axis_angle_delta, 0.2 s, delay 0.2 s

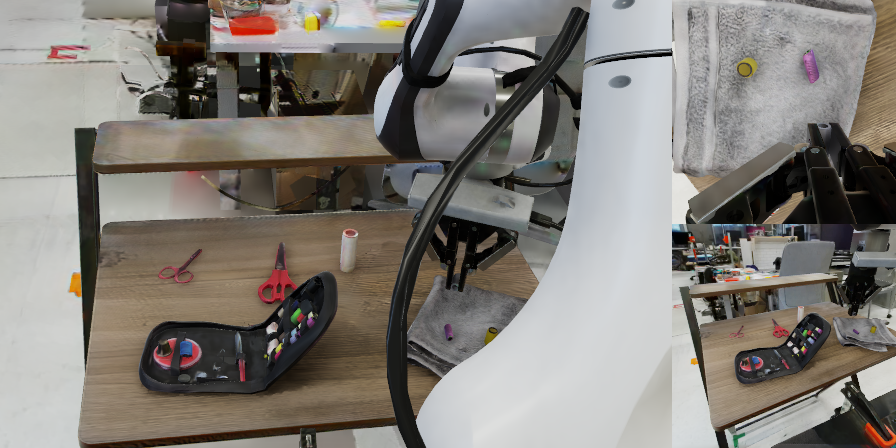R 582 -60 78, -1 0 -100, 38 92 0, 11. Camera -254 204 704, 83 -10 -54, -9 -99 5

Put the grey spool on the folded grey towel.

position: 0.8 -0.9 -2.6; rotation: -0.05 -0.19 0.98 2.5; gripper: 0.0
